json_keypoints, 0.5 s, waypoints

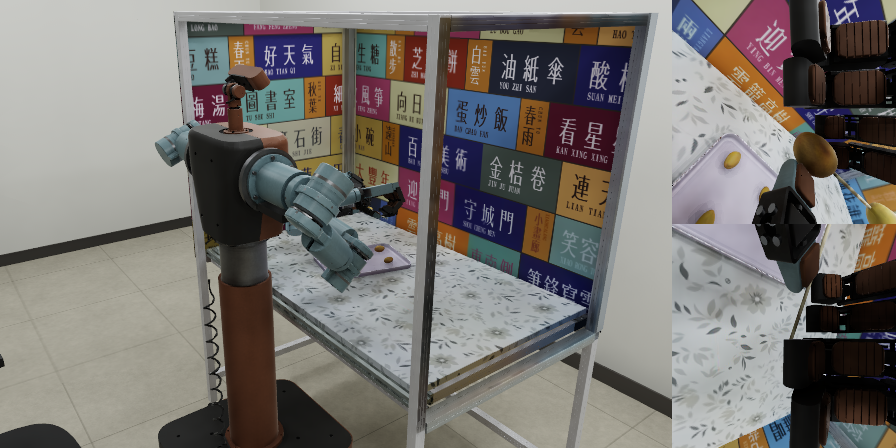R 467 -88 216, 10 -21 -97, -88 44 -18, 4, tips -67 -82 97, -68 -96 101, -43 -100 95, -14 -81 62, 5 -92 52. L 531 106 186, 65 -24 -72, 55 -51 67, 17, tips -69 83 98, -72 114 108, -46 117 104, -12 83 62, 8 92 53. Camera -723 -1440 851, 56 76 -34, 81 -59 0
{"right": {"points": [455.3, -63.6, 333.1, 477.9, -93.6, 218.5, 456.8, -82.9, 214.1], "thumb": [-66.7, -82.3, 96.6], "index": [-67.7, -95.9, 101.3], "middle": [-43.5, -100.4, 95.2], "ring": [-14.1, -81.5, 61.9], "little": [5.5, -91.7, 52.4]}, "left": {"points": [452.4, 135.6, 272.3, 540.9, 97.0, 198.6, 520.4, 115.9, 173.6], "thumb": [-68.5, 83.2, 98.1], "index": [-71.8, 114.3, 107.8], "middle": [-46.4, 117.3, 103.7], "ring": [-12.1, 82.8, 61.9], "little": [8.3, 91.6, 52.8]}}

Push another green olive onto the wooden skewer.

{"right": {"points": [455.3, -63.6, 333.1, 476.7, -93.1, 218.3, 458.0, -83.6, 214.3], "thumb": [-66.2, -82.0, 96.7], "index": [-67.5, -95.4, 100.9], "middle": [-43.5, -100.6, 95.4], "ring": [-14.1, -81.4, 61.7], "little": [5.5, -91.9, 52.8]}, "left": {"points": [450.8, 131.1, 272.7, 538.0, 93.9, 197.3, 520.3, 110.1, 175.8], "thumb": [-68.6, 82.7, 98.6], "index": [-71.9, 114.6, 108.0], "middle": [-46.5, 117.6, 103.8], "little": [8.3, 91.7, 52.9]}}
